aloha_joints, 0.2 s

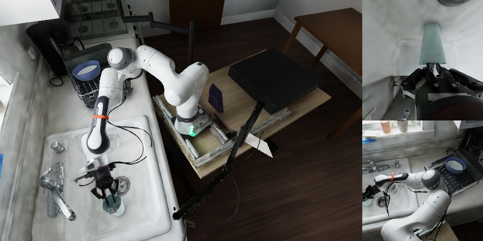R joints -67 82 59 -125 -5 157 -109, 526 198 -45, 8 91 -40, -100 9 0, 29. Camera 336 534 922, -28 -49 -82, -87 49 0
[-1.166, 1.436, 1.028, -2.186, -0.084, 2.740, -1.894, 0.33]

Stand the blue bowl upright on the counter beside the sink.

[-1.274, 1.349, 1.071, -2.238, -0.070, 2.661, -1.860, 0.39]
